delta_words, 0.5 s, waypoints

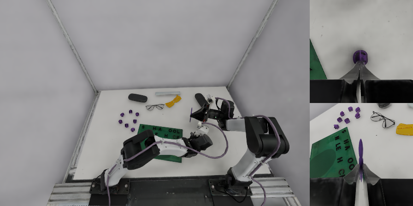R 217 690 482, -92 11 38, 39 33 86, 6. L 226 794 345, 39 65 65, 85 0 -52, 1. Camera 825, -2 76 65, 100 3 0

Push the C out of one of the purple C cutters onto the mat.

R close 6 L up 3 away 1 tipright 1 open 31
